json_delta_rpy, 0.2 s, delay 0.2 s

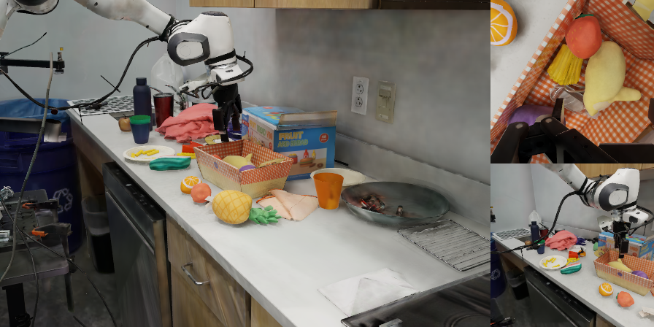R 691 -112 146, 16 6 -99, 73 66 16, 82. Camera 104 -1396 508, 42 85 -30, 90 -44 0

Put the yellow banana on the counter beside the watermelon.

{"arm": {"position": {"x": 0.0, "y": -0.7, "z": -0.1}, "rotation": {"roll": -0.1, "pitch": -0.1, "yaw": 0.1}}}
